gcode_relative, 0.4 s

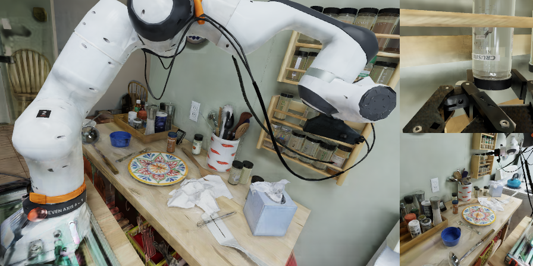R 728 -320 433, 85 50 -18, -51 86 2, 50. Camera -77 -514 521, 69 62 -37, 71 -68 18

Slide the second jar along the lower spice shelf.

G91 G1 X-0.5 Y1.0 Z0.7 A0.3 B0.0 C0.1 S75.6
